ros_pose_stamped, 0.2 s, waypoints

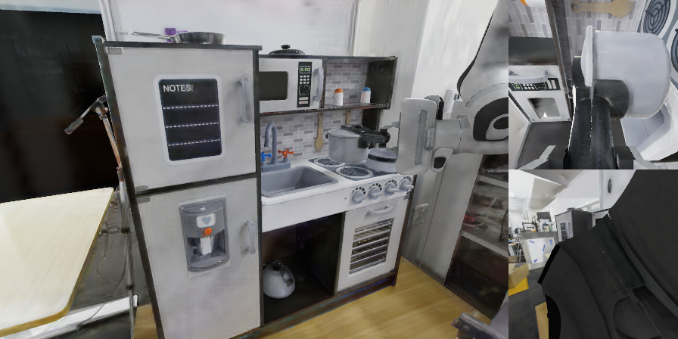R 506 -317 142, 80 59 -7, -6 -4 -100, 32. Camera 120 332 290, 81 -49 -33, -52 -85 -3
pose: {position: {x: 0.5058, y: -0.3173, z: 0.1421}, orientation: {x: -0.651, y: 0.332, z: -0.305, w: 0.610}}
gripper: {position: 0.0325}

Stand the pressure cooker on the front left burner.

pose: {position: {x: 0.5174, y: -0.3448, z: 0.1016}, orientation: {x: -0.632, y: 0.321, z: -0.318, w: 0.629}}
gripper: {position: 0.0000}
